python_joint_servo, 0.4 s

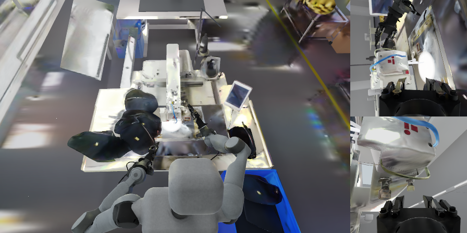R joints 12 64 -110 55 16 -5 72, 735 -107 241, 80 51 33, -36 -3 93, 44. L joints 76 -40 -11 -135 58 19 32, 431 124 217, 82 -39 -42, -38 18 -91, 44. Camera -83 27 1441, 52 -2 -86, -2 -100 1
right.servo_j([0.205, 1.119, -1.914, 0.960, 0.274, -0.086, 1.264])
right.gripper.move(0.044)
left.servo_j([1.320, -0.706, -0.187, -2.360, 1.017, 0.331, 0.554])
left.gripper.move(0.044)

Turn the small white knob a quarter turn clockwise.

right.servo_j([0.183, 1.112, -1.884, 0.932, 0.214, -0.100, 1.254])
left.gripper.move(0.045)
